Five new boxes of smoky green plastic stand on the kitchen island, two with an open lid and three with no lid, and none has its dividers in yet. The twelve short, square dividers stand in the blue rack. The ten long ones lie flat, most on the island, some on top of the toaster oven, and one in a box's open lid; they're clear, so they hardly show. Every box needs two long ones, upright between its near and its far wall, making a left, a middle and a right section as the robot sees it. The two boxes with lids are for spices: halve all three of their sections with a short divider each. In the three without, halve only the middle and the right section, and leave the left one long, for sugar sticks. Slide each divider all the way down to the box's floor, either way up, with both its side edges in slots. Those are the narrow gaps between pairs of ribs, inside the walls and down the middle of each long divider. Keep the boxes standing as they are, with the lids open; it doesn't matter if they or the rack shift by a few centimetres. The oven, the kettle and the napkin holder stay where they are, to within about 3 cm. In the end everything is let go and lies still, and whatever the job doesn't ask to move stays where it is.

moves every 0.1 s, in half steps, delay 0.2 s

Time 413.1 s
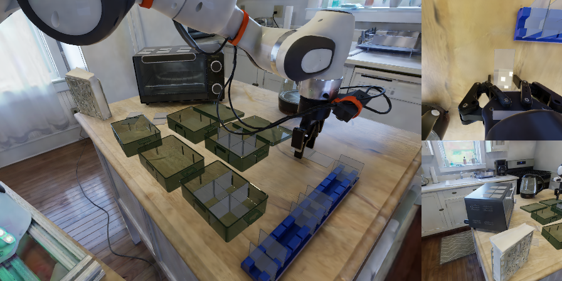C533 R563597379500600500428500431066e454496343

R498500499500500500478
R496504499499500502487
R494504498499500502490
R494504498499500502490
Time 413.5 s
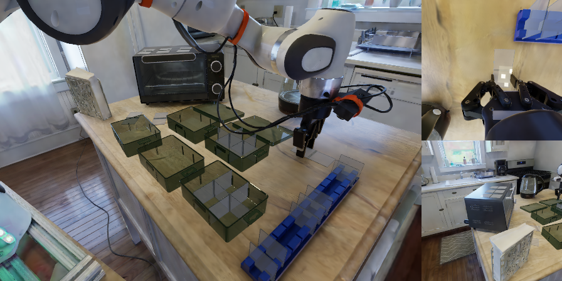C533 R564596379501600500428501431050e453495343

R494504498499500502490
R494504498
R494504498
R494504498
R494504498
R494504498
R494504498
R494504498
R494504498
R494504498
R494504498
R494504498
R494504498
R494504498
R494504498
R494504498
R494504498
R494504498
R494492498
R494480498
R494444498
R494410498
R482384503499502502490
R470368507502504501490
R441392515502508501490
R410422519501512503490
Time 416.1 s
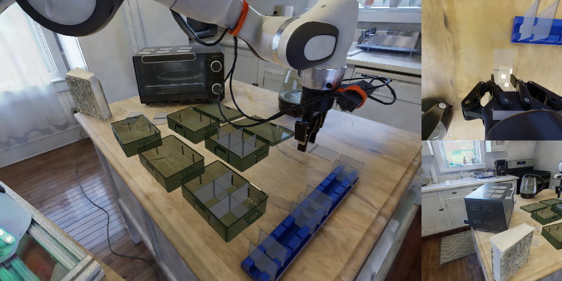C533 R564587379501600500428501431050e452490343

R395450521503516505490
R387468525503518503490
R383474523504520501490
R381476523504520499490
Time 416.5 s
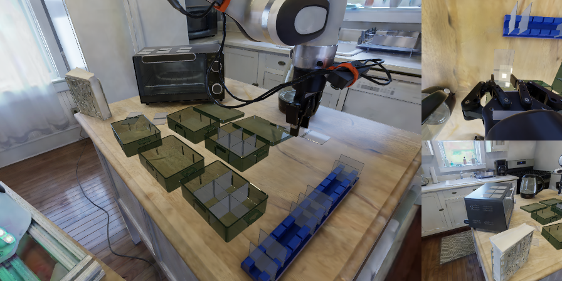C533 R554580382500600499426499433050e446479343

R405474516504518499490
R403472515504518499490
R402470519505518497490
R392472522505520497490
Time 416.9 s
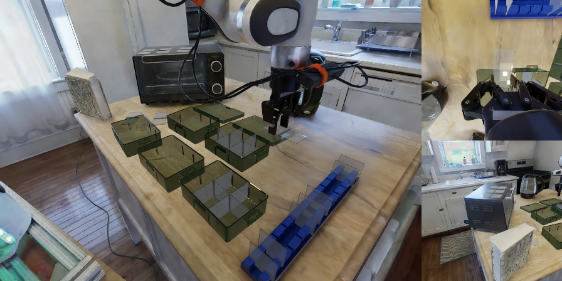C533 R541580385499600498422498438050e440469343

R412472520505516497490
R407472521505516497490
R405472520505518497490
R396474523505520497490
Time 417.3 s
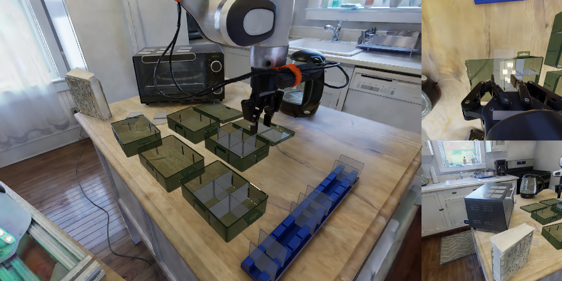C533 R529580388499600499418498442050e433461343

R416472519503516497490
R413472522503516497490
R409472523505518497490
R400474524505520497490
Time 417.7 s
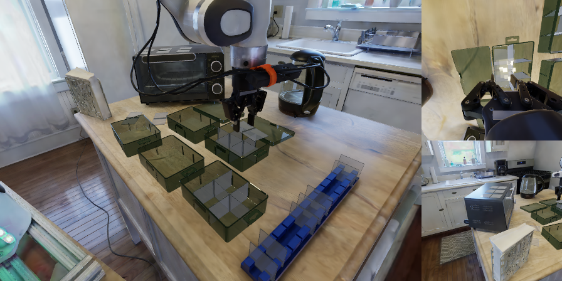C533 R518580390499600498415498447050e427456343

R418474520505516497490
R415472521506516496490
R410472524506518496490
R401474527506520496490
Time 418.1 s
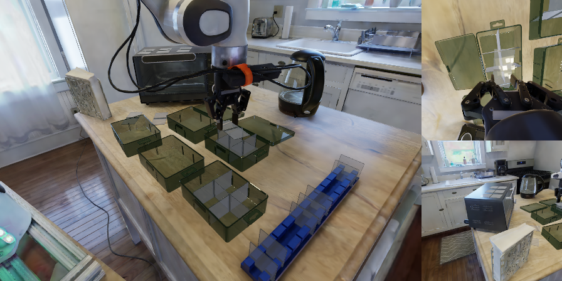C533 R506580393498600498412498452050e421451343

R417474522505516497490
R415474523505516497490
R413474522505518497490
R403476526504520495490
